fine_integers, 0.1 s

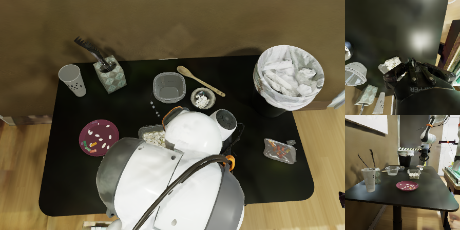R 355 -129 140, 0 22 -98, -99 16 3, 10. Camera 33 -48 1137, 45 0 -89, 1 -100 0
35466,-12903,13996,-19296,22809,2478,974

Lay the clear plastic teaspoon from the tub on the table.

33870,-12549,11209,-20284,20215,4093,0
